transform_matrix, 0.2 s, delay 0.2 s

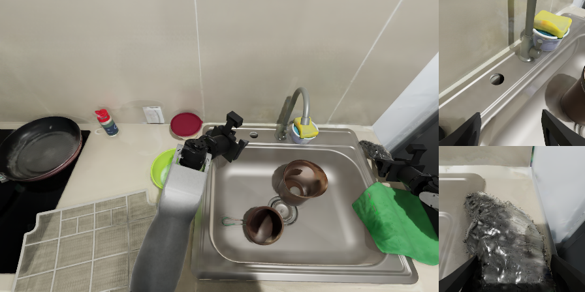R 579 -564 37, 86 -2 -50, -3 -100 -1, 67. L 595 -12 144, 61 -65 -46, -73 -68 0, 55. Base. Head 0 54. Camera 160 60 712, 58 -1 -81, 0 -100 1
right matrix: 0.501 -0.032 0.865 0.579 -0.024 -0.999 -0.023 -0.564 0.865 -0.009 -0.501 0.037; gripper: 0.067
left matrix: 0.317 -0.730 0.606 0.595 -0.339 -0.684 -0.646 -0.012 0.886 0.000 -0.465 0.144; gripper: 0.055
base: 0.000 0.000 0.000
head: 0.000 0.945

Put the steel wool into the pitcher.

right matrix: 0.506 -0.040 0.862 0.572 -0.011 -0.999 -0.040 -0.536 0.862 0.011 -0.506 0.114; gripper: 0.061
left matrix: 0.317 -0.729 0.606 0.595 -0.340 -0.684 -0.645 -0.012 0.885 -0.001 -0.465 0.144
head: 0.000 0.943
